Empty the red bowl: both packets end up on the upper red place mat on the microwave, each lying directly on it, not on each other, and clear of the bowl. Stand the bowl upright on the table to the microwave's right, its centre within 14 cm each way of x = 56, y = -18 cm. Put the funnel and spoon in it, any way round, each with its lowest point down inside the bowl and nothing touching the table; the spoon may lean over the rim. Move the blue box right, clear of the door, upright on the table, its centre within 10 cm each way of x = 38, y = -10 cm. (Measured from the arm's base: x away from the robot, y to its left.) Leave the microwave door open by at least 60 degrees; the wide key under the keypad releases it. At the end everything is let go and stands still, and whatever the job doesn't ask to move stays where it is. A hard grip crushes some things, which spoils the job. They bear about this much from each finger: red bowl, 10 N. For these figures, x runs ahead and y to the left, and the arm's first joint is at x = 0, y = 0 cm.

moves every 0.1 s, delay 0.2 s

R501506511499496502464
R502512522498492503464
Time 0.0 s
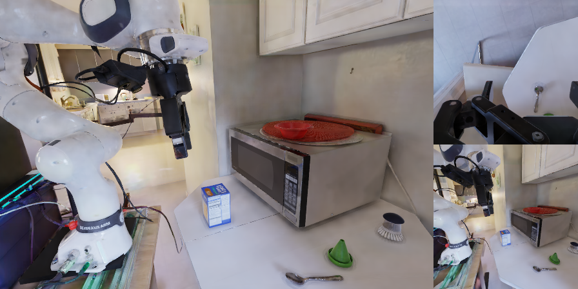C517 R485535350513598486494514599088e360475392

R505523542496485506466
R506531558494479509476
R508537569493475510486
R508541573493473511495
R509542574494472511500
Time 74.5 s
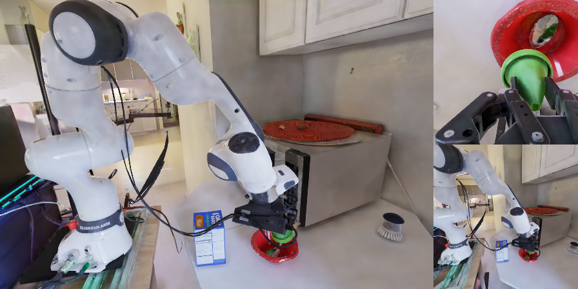C517 R544612391534589530417514554035e447473370

R489529500
R492516500
R495505498
R496499498499497499490
R495497498498497499490
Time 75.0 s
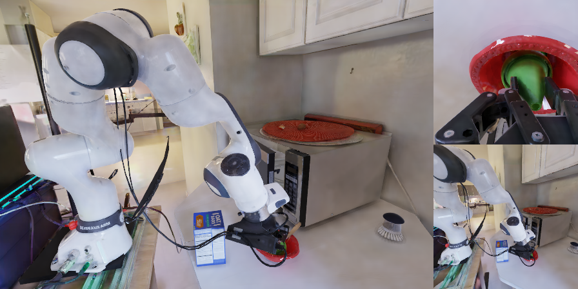C517 R541624392534589530417514554035e453481361

R494496498498497499490
R493497498498498500490
R493497498
R493497498
R494496498
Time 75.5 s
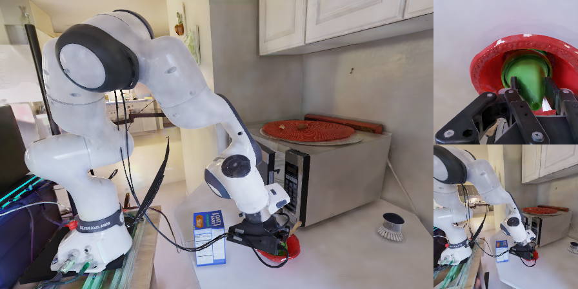C517 R541624392535589530416515553035e453481360

R494496498
R495496499
R495497499
R497499500
hold
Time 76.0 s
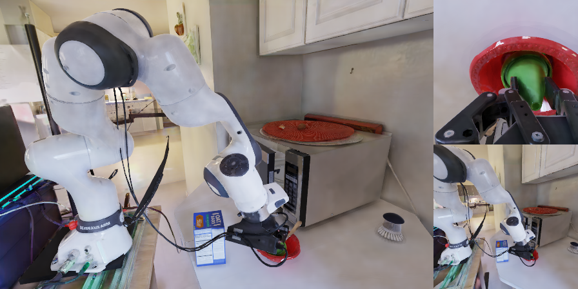C517 R540624391535589529416515552035e453481361

hold
hold
hold
hold
hold
hold
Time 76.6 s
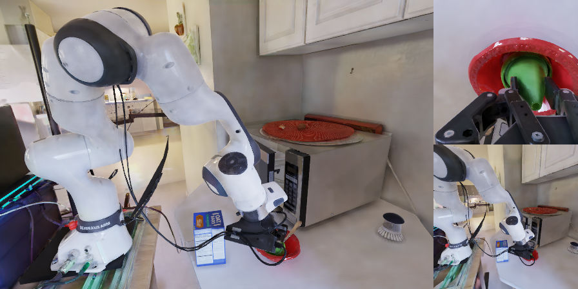C517 R539623391534589529416516552035e452480362

hold
hold
hold
R502500500501500500520
R502500500500500500520
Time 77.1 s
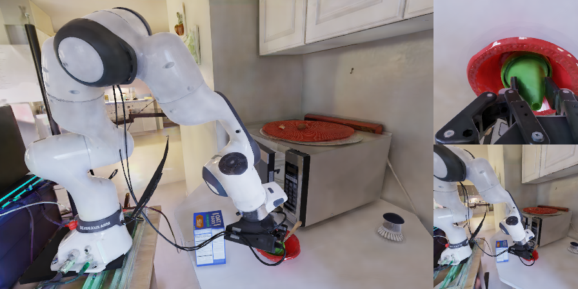C517 R539623391534589529416515552035e452480362

R502500499500500499520
R502500499500500499514
R497489496500500499505
R493479494
R489461494499497500500
